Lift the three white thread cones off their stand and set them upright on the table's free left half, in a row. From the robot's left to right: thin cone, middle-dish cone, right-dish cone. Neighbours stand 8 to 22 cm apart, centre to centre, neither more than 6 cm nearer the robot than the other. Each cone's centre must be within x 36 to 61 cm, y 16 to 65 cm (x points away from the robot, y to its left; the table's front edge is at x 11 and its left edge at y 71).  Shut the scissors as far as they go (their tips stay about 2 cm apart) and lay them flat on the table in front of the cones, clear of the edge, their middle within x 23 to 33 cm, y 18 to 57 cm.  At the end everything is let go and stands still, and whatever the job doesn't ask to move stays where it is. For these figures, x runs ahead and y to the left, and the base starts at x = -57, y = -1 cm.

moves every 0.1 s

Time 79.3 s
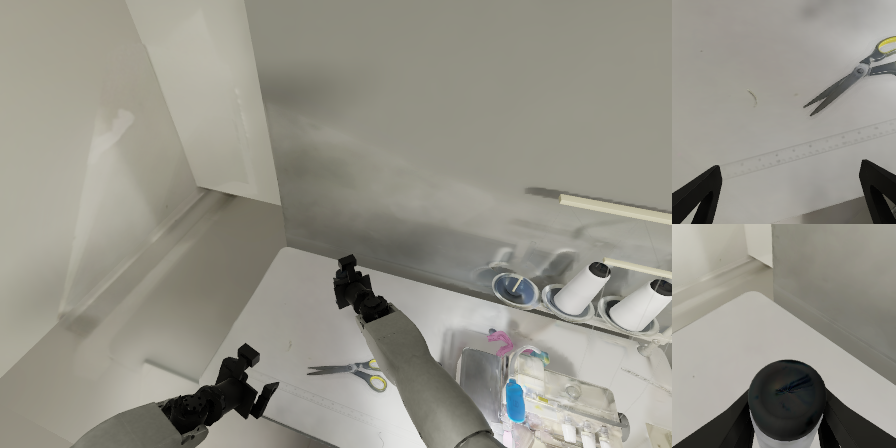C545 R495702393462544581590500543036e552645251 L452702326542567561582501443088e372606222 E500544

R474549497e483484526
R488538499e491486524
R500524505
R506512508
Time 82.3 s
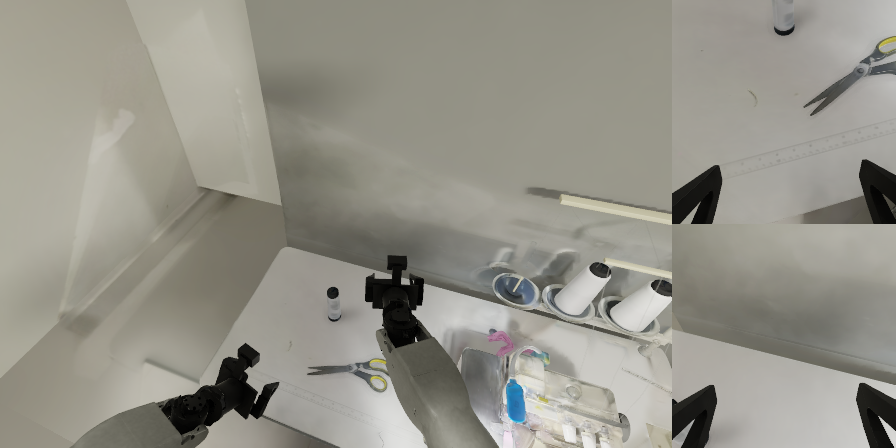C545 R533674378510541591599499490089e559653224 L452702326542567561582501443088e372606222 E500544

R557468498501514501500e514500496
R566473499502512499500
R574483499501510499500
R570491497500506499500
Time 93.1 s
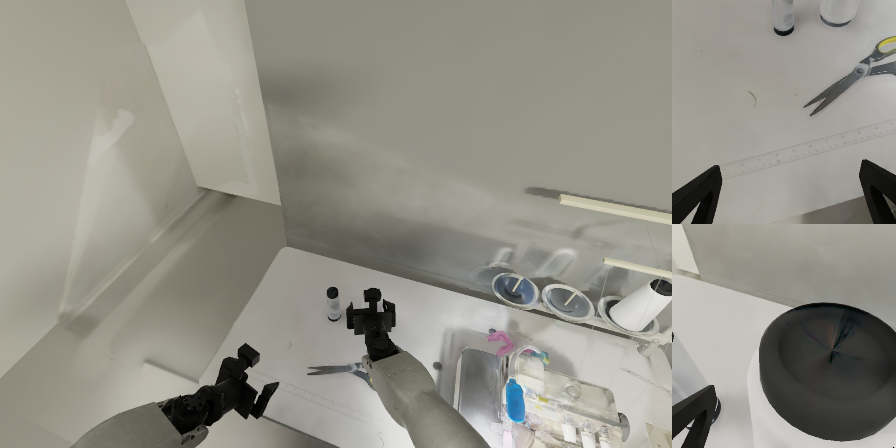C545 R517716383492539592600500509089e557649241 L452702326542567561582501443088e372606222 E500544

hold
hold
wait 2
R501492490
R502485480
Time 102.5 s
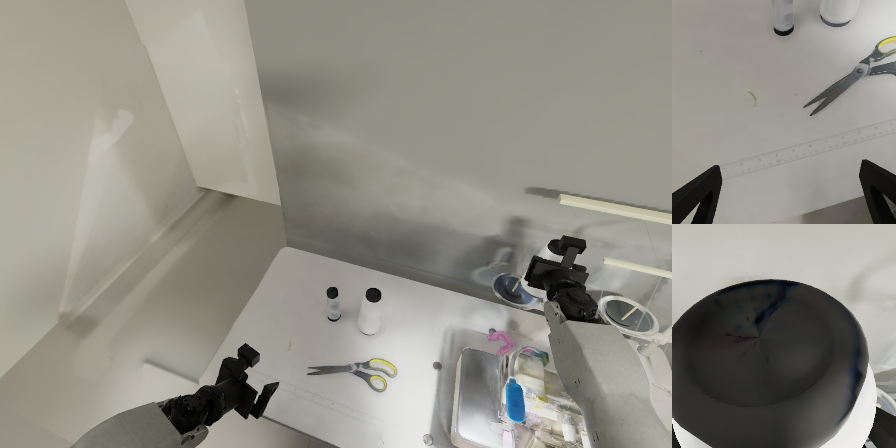C545 R625666381533538586593499464062e593650226 L452702326542567561582501443088e372606222 E500544

R424494510
R425497508500498502490
R426499506500497501490
R428504501500497501490
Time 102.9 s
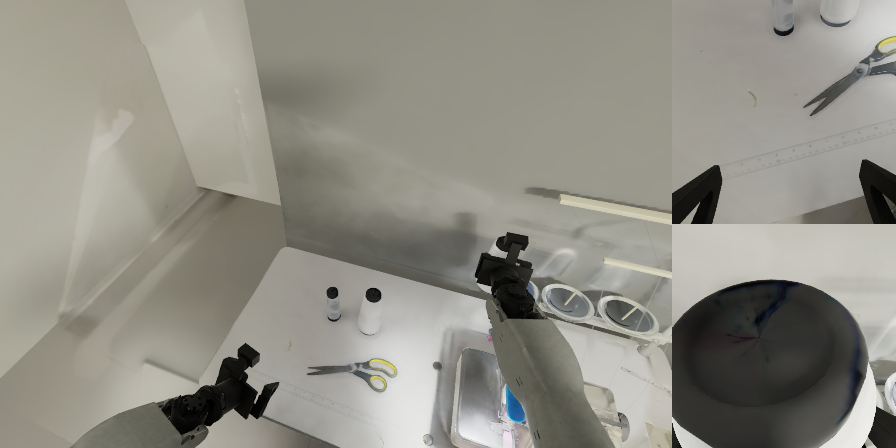C545 R595666383531539587594499467062e580652227 L452702326542567561582501443088e372606222 E500544

R429508497501497501490
R430515492501495501490
R432522487500494501490
R436533483498494501490e474501484
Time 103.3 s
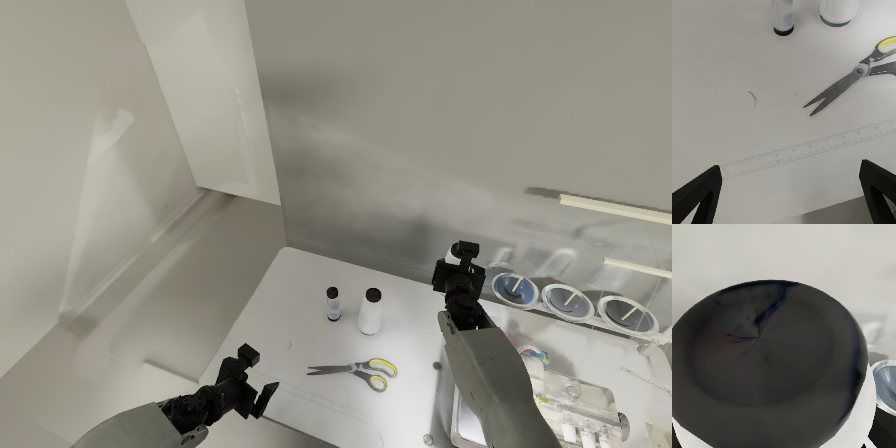C545 R569670381524536590596500474062e570653224 L452702326542567561582501443088e372606222 E500544

R439539482498495500490
R446548484499495500490
R454555487499496500490
R467562491
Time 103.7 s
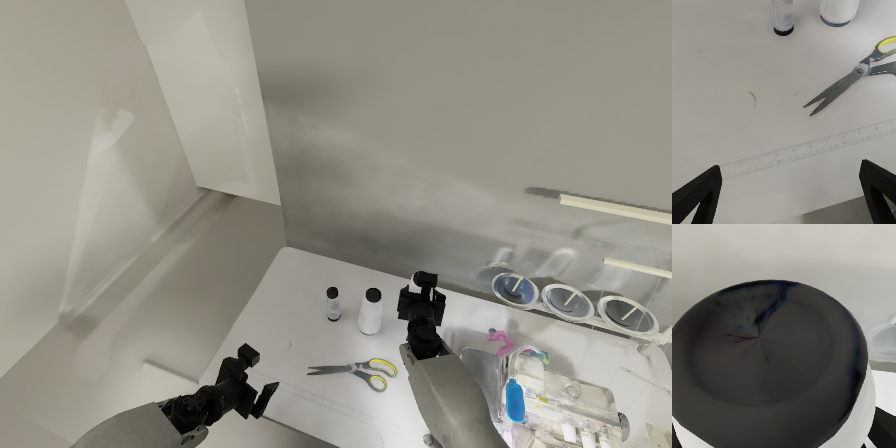C545 R550691375520537591598500479062e562653221 L452702326542567561582501443088e372606222 E500544

R476564495
R483555499e496496518
R487545501e500496520
R492526504
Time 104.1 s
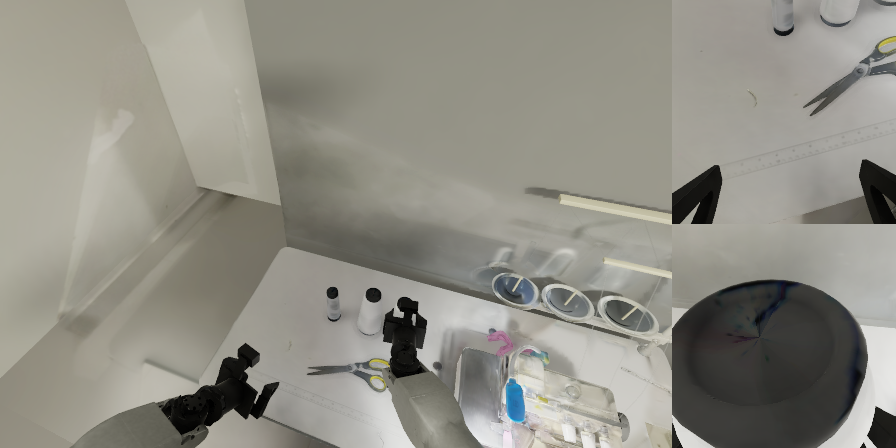C545 R543714373519539590598500479062e560653225 L452702326542567561582501443088e372606222 E500544

R500517505
R499511504
R495511502
R495505501
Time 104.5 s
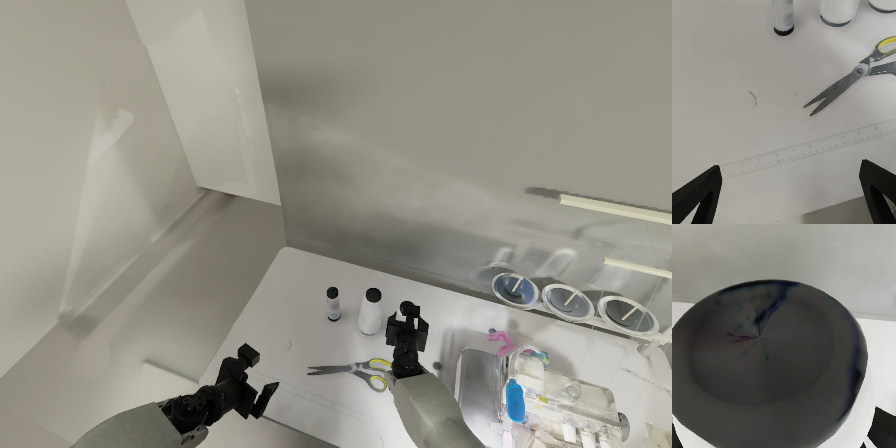C545 R546719374520538590598499478062e560652229 L452702326542567561582501443088e372606222 E500544

R494501501e503498504
R493501500499499501529e504499502
R493500500499498500529
R497500500499499500525
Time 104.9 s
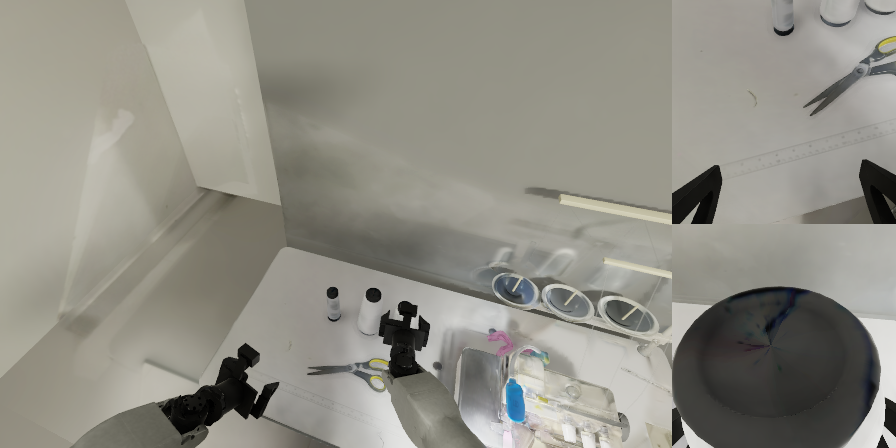C545 R544718374520538591598501479086e560652230 L452702326542567561582501443088e372606222 E500544

R498501499499499500506
R498501499
R498501499
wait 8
R498495492
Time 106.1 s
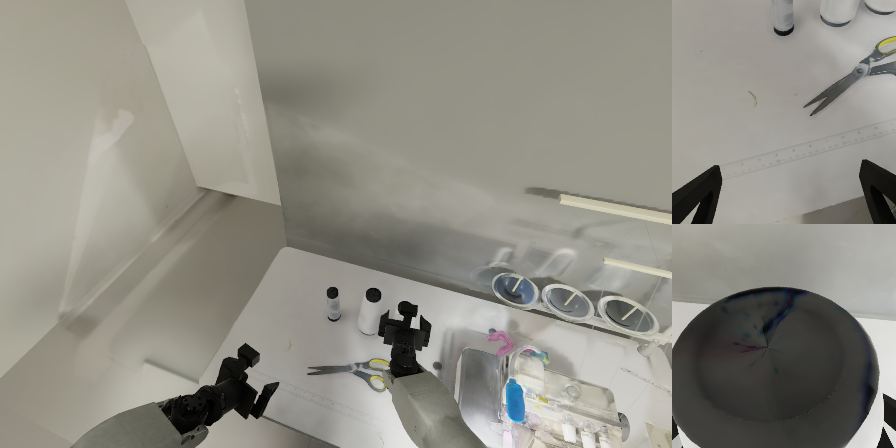C545 R544718374519538591598500479089e561652228 L452702326542567561582501443088e372606222 E500544

R496491483
R494485470
R492487458
R491482451
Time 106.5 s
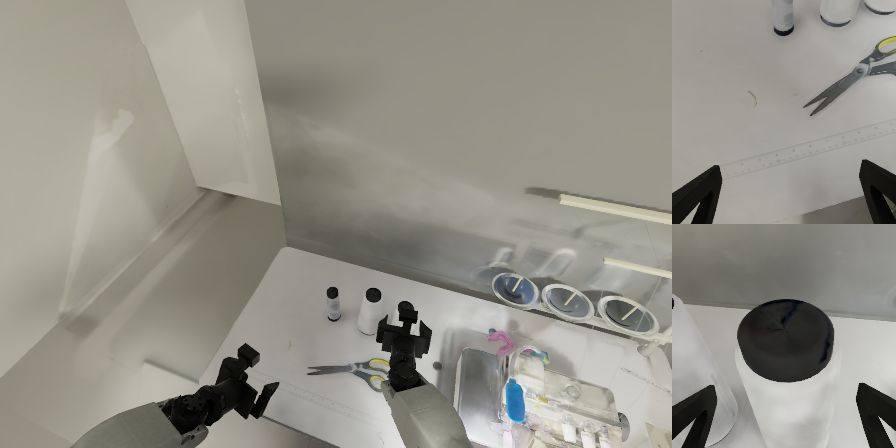C545 R541711364519537591598501480089e563654218 L452702326542567561582501443088e372606222 E500544

R492476450
R494472459e513499458
R495474467e512497467
R499480477
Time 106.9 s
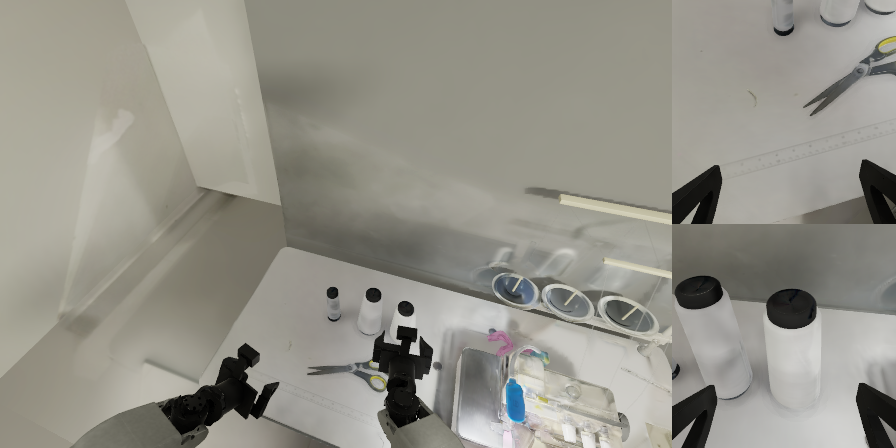C545 R537701349518538591598500480089e566654202 L452702326542567561582501443088e372606222 E500544

R502485485
R501493492
R501498496
hold
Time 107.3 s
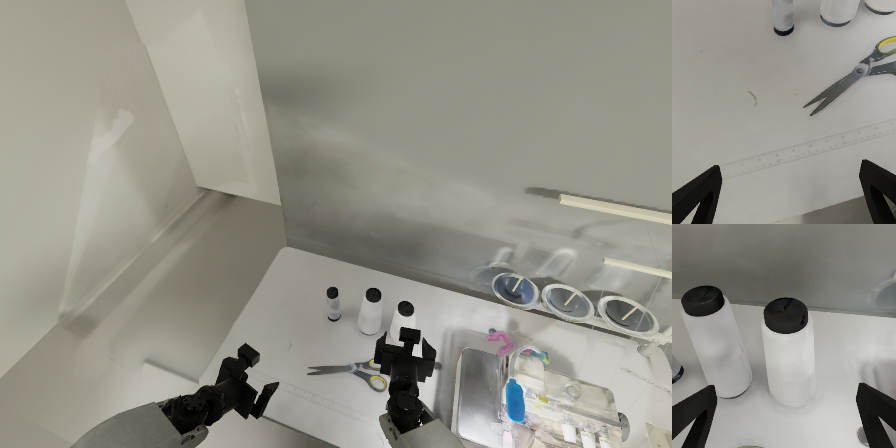C545 R538698347518538591598501480089e567653199 L452702326542567561582501443088e372606222 E500544

R501500498
R501499499
hold
hold
hold
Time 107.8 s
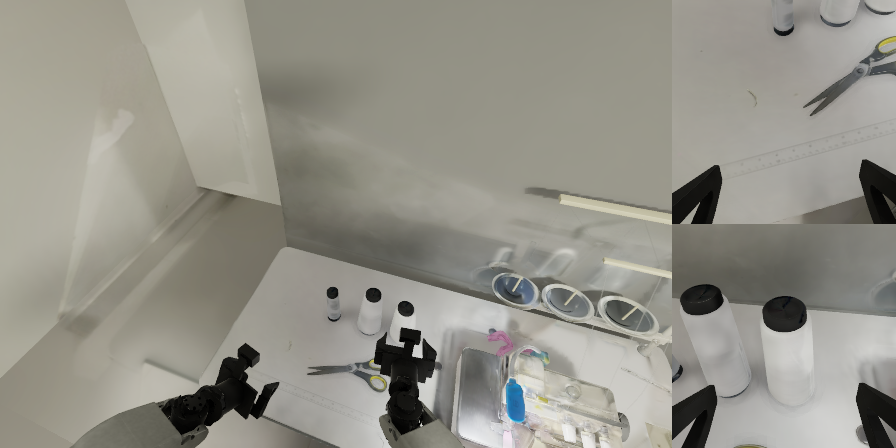C545 R538698347519538591598501480089e567653199 L452702326542567561582501443088e372606222 E500544

hold
hold
hold
hold
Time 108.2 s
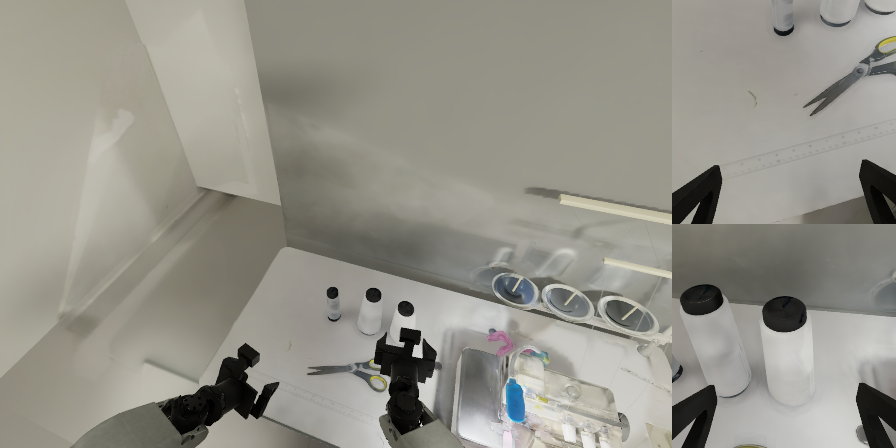C545 R538698347519538591598501480089e567653199 L452702326542567561582501443088e372606222 E500544

hold
hold
hold
hold
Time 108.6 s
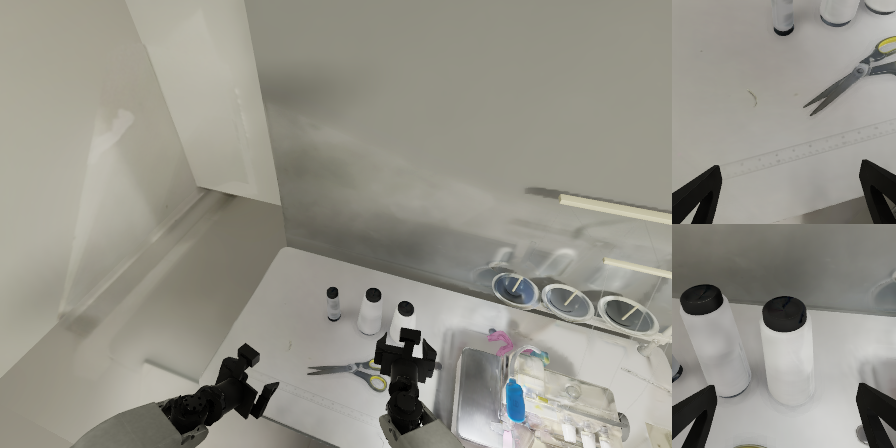C545 R538698347519538591598501480089e567653199 L452702326542567561582501443088e372606222 E500544

done
